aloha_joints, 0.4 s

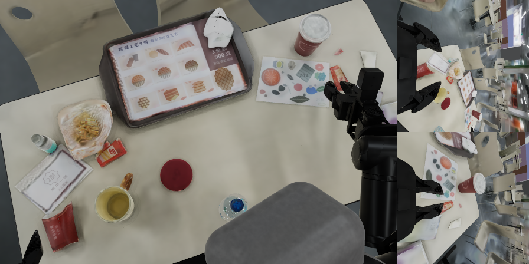R joints 9 -3 -22 -120 -7 60 4, 436 -418 62, 69 -19 -69, -28 -96 -1, 28. L joints 32 8 61 -140 1 44 -77, 275 448 256, 77 -30 -56, -39 -92 -3, 92. Camera 153 75 1140, 23 -7 -97, -28 -96 0
[0.554, 0.144, 1.068, -2.446, 0.020, 0.771, -1.342, 1.00, 0.165, -0.055, -0.386, -2.092, -0.130, 1.056, 0.076, 0.30]

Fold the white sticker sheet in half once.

[0.554, 0.144, 1.068, -2.446, 0.020, 0.771, -1.342, 1.00, 0.170, -0.081, -0.360, -2.060, -0.227, 1.029, -0.045, 0.26]
